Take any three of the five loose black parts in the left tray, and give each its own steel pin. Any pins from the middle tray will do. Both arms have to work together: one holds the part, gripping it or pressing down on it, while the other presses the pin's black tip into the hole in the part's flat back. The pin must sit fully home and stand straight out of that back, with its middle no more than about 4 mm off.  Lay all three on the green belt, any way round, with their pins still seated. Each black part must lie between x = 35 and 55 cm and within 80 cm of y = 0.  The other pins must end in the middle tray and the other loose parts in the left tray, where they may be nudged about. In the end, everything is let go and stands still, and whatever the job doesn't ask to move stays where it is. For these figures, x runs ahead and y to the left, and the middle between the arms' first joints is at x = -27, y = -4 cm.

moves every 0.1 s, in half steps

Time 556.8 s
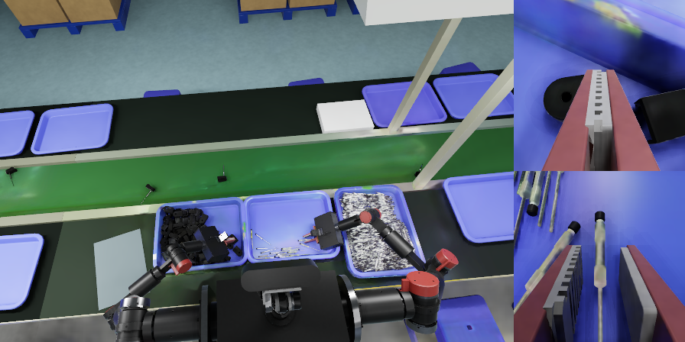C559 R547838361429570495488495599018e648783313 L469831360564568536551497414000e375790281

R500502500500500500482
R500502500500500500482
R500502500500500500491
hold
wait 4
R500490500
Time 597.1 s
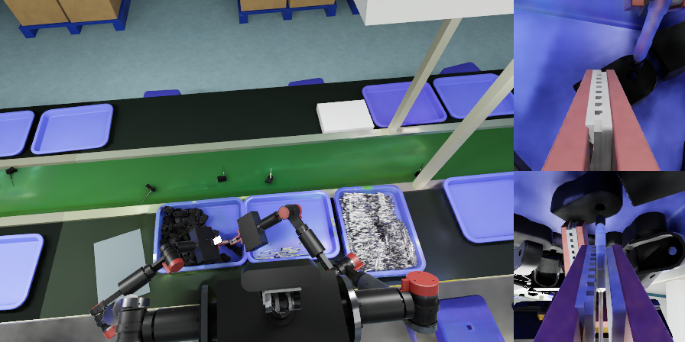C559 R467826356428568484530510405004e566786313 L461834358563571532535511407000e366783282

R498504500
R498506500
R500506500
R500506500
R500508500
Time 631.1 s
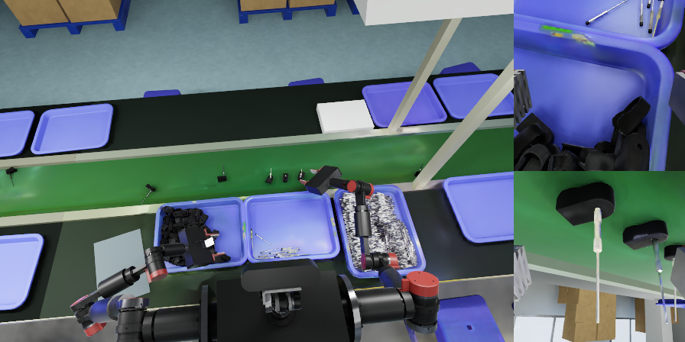C559 R554821434452568556428507430070e599790324 L458806347562571532534512407070e355772284

R502492494 L500496500
R504492496 L500496498
R504494496 L498496500
R502494496 L498496500
R502496496
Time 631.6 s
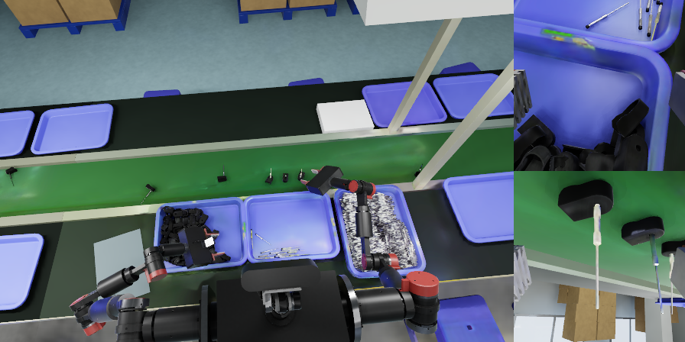C559 R555820433452568556428507430070e599790324 L458805347563571532534512407070e355771284

R502496496 Le492488505
R502496496 L498498500e492486505
R502496498 L498496502
R502496498
R502494496 L500496498
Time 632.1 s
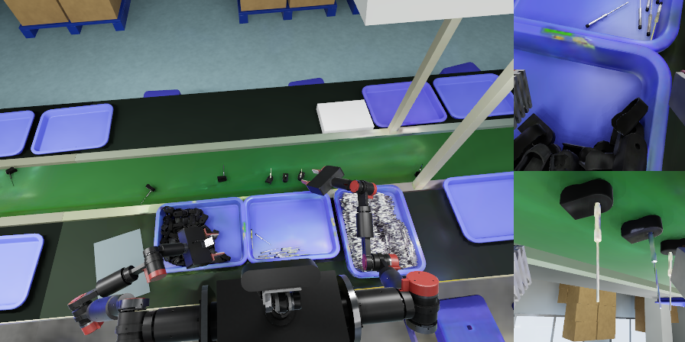C559 R555818432452568556428507430070e600790324 L458804346563571532534511407070e354770285

R504494496 L500496498
R504494496 L498496500
R502494496
R502496496 L500498500
hold
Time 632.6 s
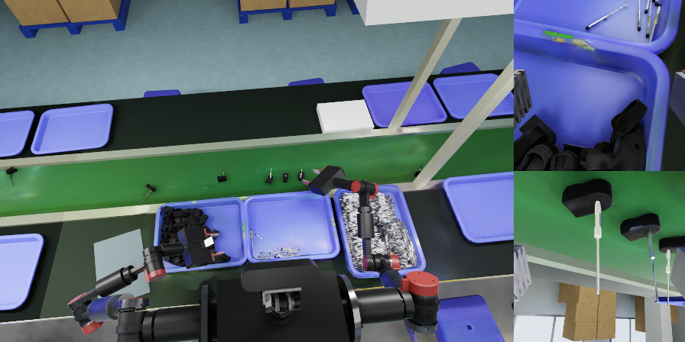C559 R556817431452568556428507430070e600791323 L458804346563571532534512407070e354770285

hold
hold
hold
hold
hold
hold
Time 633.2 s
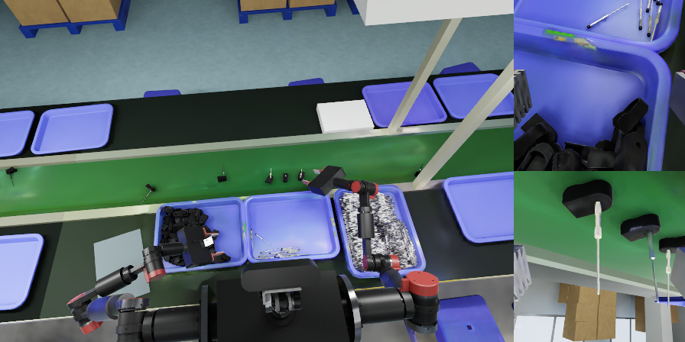C559 R556817431452568556428507431070e600791323 L458803347563571532534512407070e354769285

hold
hold
hold
hold
hold
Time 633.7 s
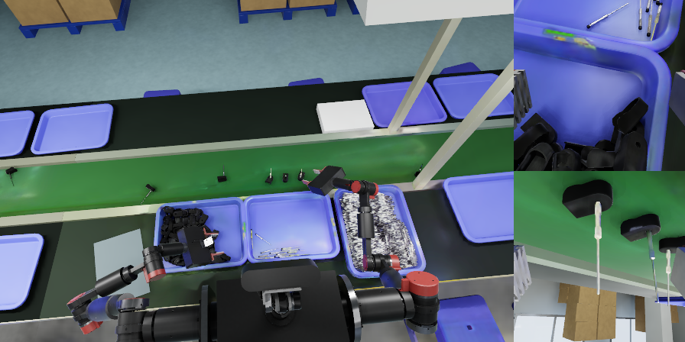C559 R556817431452568556428507431070e600791323 L458804346563571532534512407070e354769285

hold
hold
hold
hold
hold
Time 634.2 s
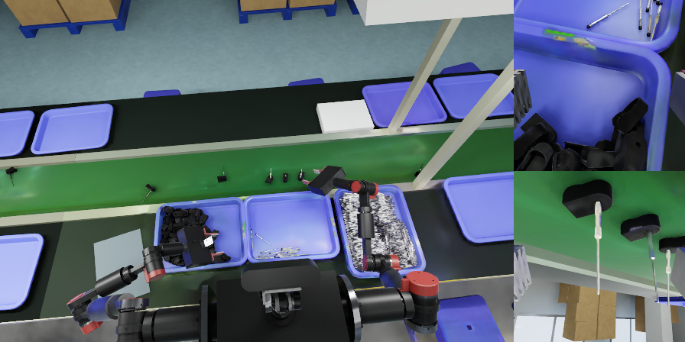C559 R556817431452568556428507431070e600791323 L458804346563571532534512407070e354769285

done
